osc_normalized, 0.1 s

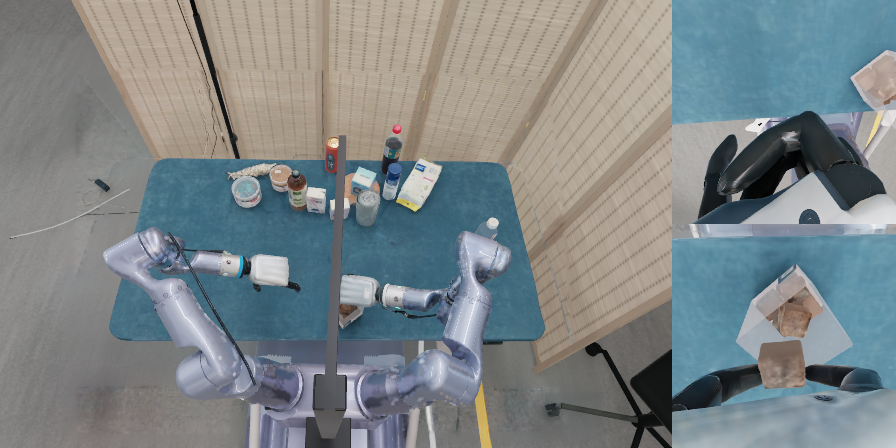R 282 -51 145, 17 5 -98, -3 100 5, 31, tips -10 97 113, -24 125 139, -27 79 86, -39 82 70, -56 79 65. L 272 163 187, -24 -4 -97, -1 -100 5, 97, tips 14 75 134, 26 160 137, 30 80 88, 41 82 68, 57 79 64. Camera -136 0 1289, 50 0 -87, 4 -100 2

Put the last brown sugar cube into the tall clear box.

[-0.005, 0.015, -0.008, 0.000, 0.000, 0.000, 1.00, 0.000, 0.000, 0.000, 0.000, 0.000, 0.000, 0.000, 0.000, 0.000, 0.000, 0.000, 0.000, 0.000, 0.000, 0.000, 0.000, 0.000, 0.000, 0.000, 0.000, 0.000, -1.00, 0.000, 0.000, 0.000, 0.000, 0.000, 0.000, 0.000, 0.000, 0.000, 0.000, 0.000, 0.000, 0.000, 0.000, 0.000]
